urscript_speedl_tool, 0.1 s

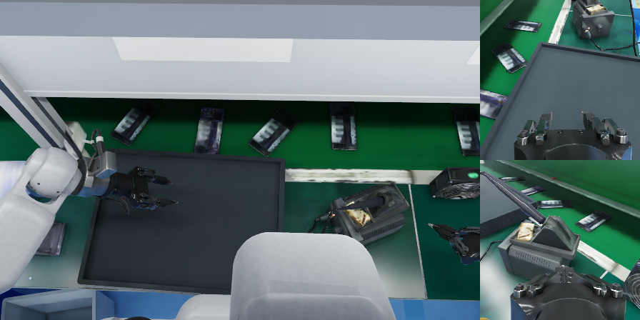R 433 965 285, -56 57 61, 73 -1 68, 0. L -179 959 367, 66 74 13, 19 0 -98, 45. Camera 1110, -1 90 43, 100 2 0

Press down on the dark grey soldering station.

speedl(in_tool([0.024, -0.017, 0.013, 0.17, -0.22, -0.13]), a=5) # right
rq_move(255) # right
speedl(in_tool([0.165, 0.023, 0.144, -0.09, -0.03, -0.07]), a=5) # left
rq_move(125) # left
